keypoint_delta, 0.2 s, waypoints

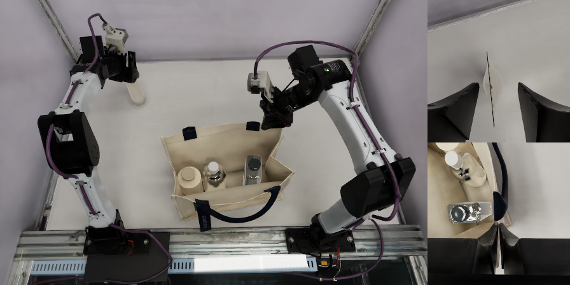R 120 698 451, -70 71 4, 17 11 98, 4. L -315 775 727, 27 58 77, 95 -3 -31, 55. Camera 946, -2 87 49, 100 3 0

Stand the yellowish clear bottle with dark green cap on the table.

R500500500501501504499500495 L503434474502495502503492506
